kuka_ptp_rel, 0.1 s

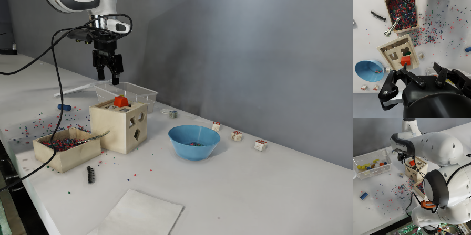R joints -1 -22 -4 -140 1 122 -9, 438 -33 206, 6 3 -100, -7 100 3, 88. Camera 64 -744 360, 68 66 -33, 71 -70 6

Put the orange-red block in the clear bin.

PTP_REL {A1 -0.21, A2 0.86, A3 -0.43, A4 0.83, A5 -0.33, A6 -0.38, A7 -0.96}
